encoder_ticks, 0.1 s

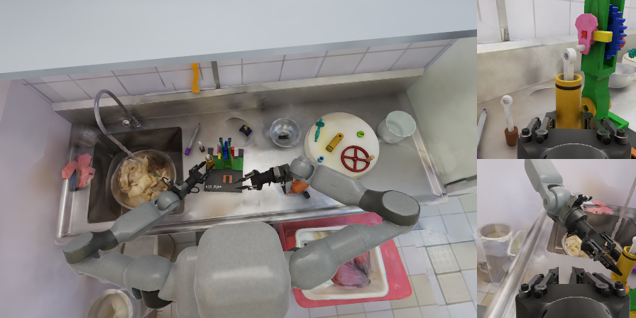R joints 38 18 -97 114 54 11 -42, 336 -45 200, -4 88 -47, 98 12 13, 24. L joints 23 -26 50 -109 -55 -9 -10, 486 79 115, 71 -65 -28, -68 -74 1, 38. Camera 75 -44 1285, 34 -2 -94, -10 -100 -2
2485,2252,940,3344,2658,2178,1575,24,2305,1749,2618,810,1424,1949,1936,38

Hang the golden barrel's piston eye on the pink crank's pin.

2485,2252,940,3344,2658,2178,1575,24,2320,1702,2582,813,1425,1989,1870,0
